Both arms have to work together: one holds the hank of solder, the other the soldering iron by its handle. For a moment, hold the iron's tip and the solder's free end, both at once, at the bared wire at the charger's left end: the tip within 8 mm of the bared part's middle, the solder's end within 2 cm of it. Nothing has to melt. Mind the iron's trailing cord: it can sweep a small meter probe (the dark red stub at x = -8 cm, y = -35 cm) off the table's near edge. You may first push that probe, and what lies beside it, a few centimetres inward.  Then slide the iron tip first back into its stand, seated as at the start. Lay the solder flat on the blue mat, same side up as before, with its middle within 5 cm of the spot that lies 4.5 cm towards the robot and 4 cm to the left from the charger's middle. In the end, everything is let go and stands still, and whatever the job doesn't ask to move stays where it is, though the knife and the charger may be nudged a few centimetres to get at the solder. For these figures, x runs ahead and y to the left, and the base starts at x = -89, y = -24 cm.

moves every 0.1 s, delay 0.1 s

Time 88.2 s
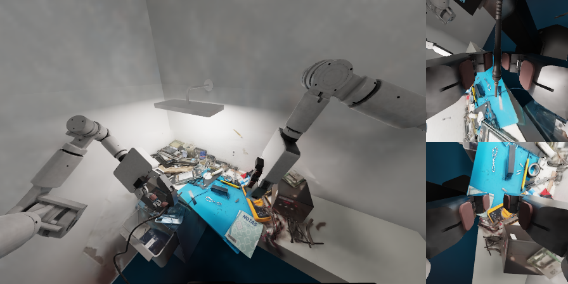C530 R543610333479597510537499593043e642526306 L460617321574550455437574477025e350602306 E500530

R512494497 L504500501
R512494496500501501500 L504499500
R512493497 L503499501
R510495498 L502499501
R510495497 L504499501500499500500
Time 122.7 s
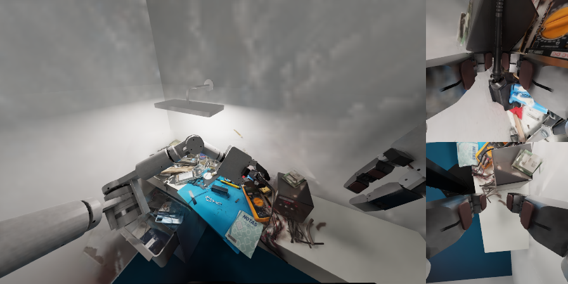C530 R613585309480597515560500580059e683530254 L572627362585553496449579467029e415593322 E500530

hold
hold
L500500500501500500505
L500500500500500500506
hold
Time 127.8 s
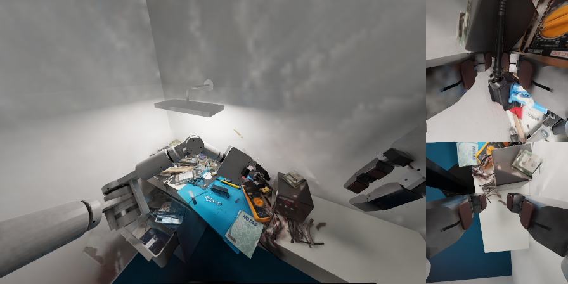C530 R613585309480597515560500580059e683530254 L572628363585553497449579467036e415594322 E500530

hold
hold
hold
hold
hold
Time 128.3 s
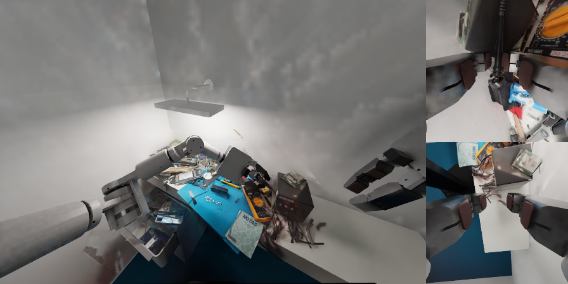C530 R613585309480597515560500580059e683530254 L572628363585553497449579467036e415594322 E500530

hold
hold
hold
hold
hold
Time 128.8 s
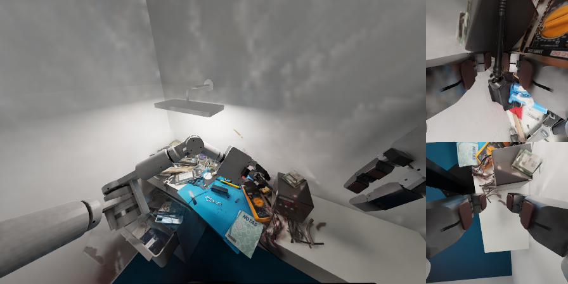C530 R613585309480597515560500580059e683530254 L572628363585553497449579467037e415594322 E500530

hold
L500500500500500500505
L500500500500499500506
hold
L500501499500500500505
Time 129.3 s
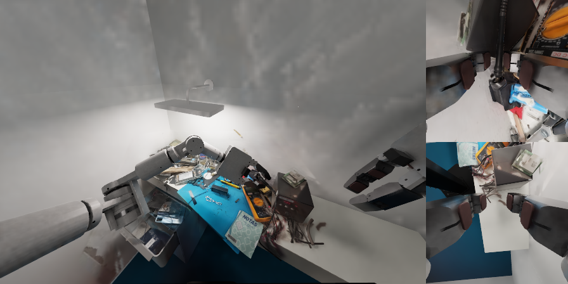C530 R613585309480597515560500580059e683530254 L572627362585553497449579467041e415594322 E500530

L500501500500500500506
hold
hold
L494497500500500500505
L489494500
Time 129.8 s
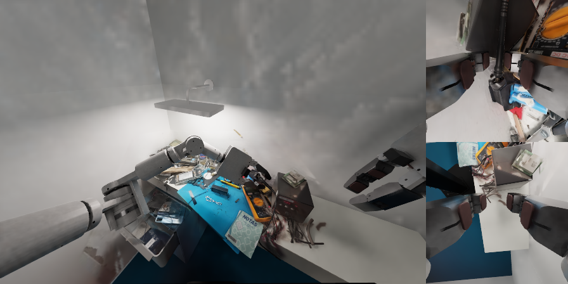C530 R614585309480597515560500580059e683530254 L572627362585553497449580468049e414594322 E500530

L493496501
L493496501
L490494500
L488493501
L488492500
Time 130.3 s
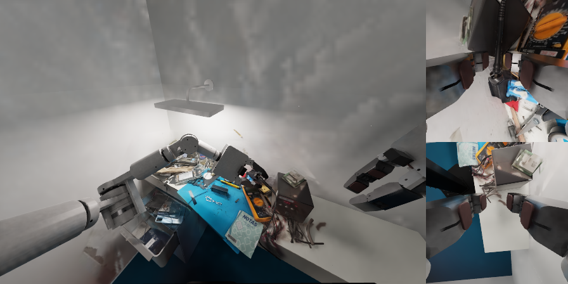C530 R613585309480597515560500580059e683530254 L566625362585553497449579467049e410594323 E500530

L489491500e494503500
L489491500e495503499
L490491499
L492494500
L492493500
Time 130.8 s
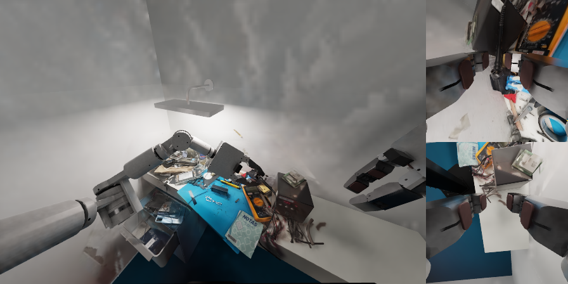C530 R613585309480597515560500580059e683530254 L561621362585553497449579467049e406595323 E500530

L490492499
L489491499
L489491499
L489490499501500500505
L489491499
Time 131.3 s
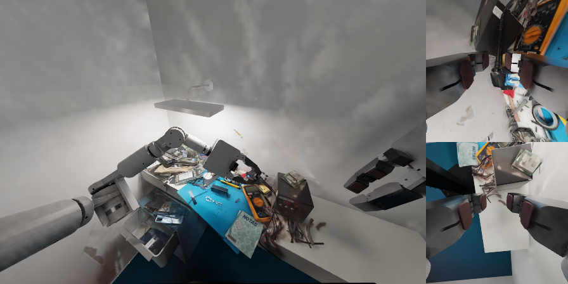C530 R613585309480597515560500580059e683530254 L555616361585553497449580468051e402594324 E500530

L494494500
L494494500
L490492498
L492494499
L497497501e502503499
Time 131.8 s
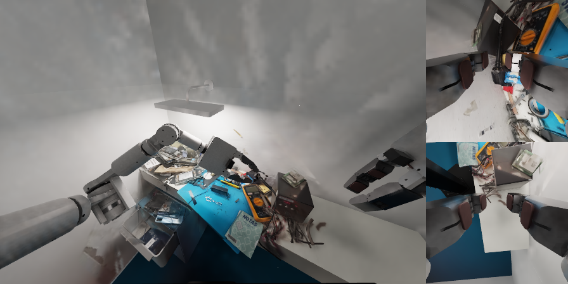C530 R613585309480597515560500580059e683530254 L551613360585553497449580468052e399593324 E500530

Le504503499
hold
hold
hold
hold
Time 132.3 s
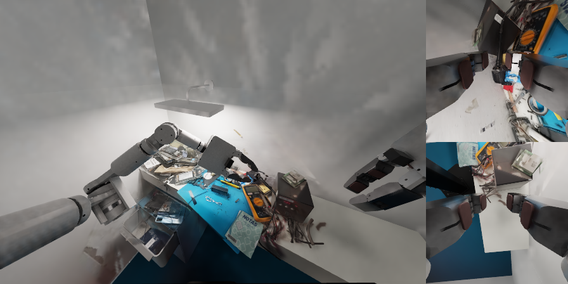C530 R614585309480597515560500580059e683530254 L551612361585553498449580468052e399593324 E500530

hold
hold
hold
hold
hold
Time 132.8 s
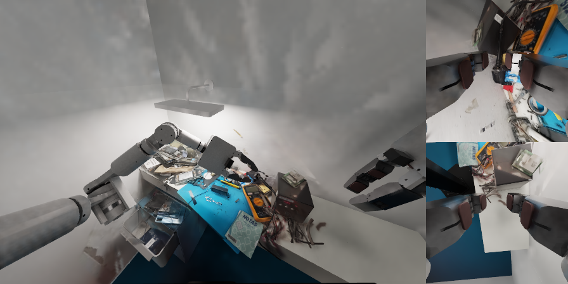C530 R614585309480597515560500580059e683530254 L551612361585553498449580468052e399593324 E500530

hold
hold
hold
hold
hold
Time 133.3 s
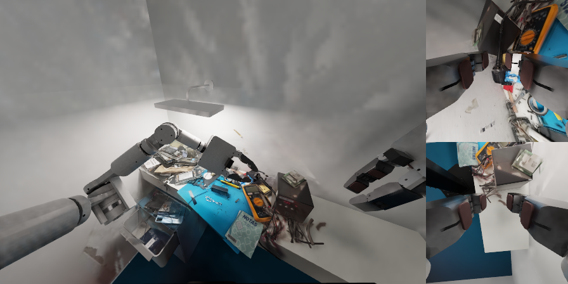C530 R613585309480597515560500580059e683530254 L551612361585553498449580468052e399593324 E500530

hold
hold
hold
hold
hold
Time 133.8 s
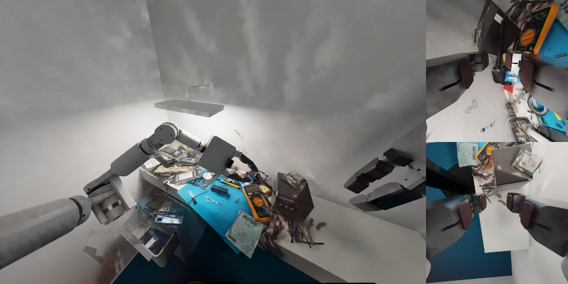C530 R613585309480597515560500580059e683530254 L551612361585553498449580468052e399593324 E500530

hold
hold
hold
hold
hold
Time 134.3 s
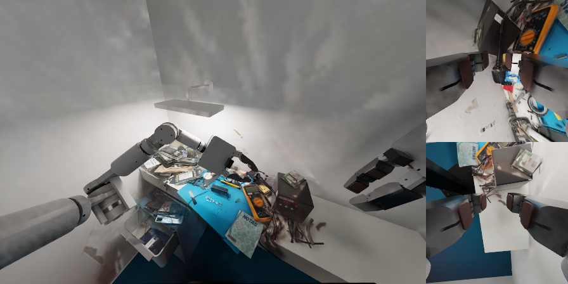C530 R613585309480597515560500580059e683530254 L551612361585553498449580468052e399593324 E500530

hold
hold
hold
hold
hold
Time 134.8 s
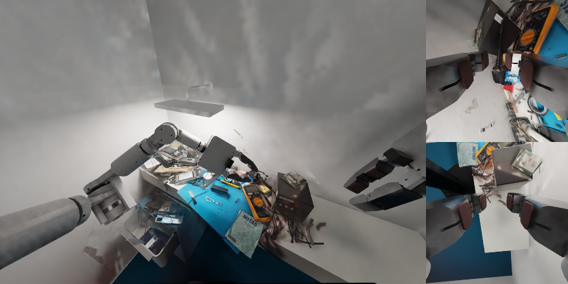C530 R613585309480597515560500580059e683530254 L551612361585553498449580468051e399593324 E500530

hold
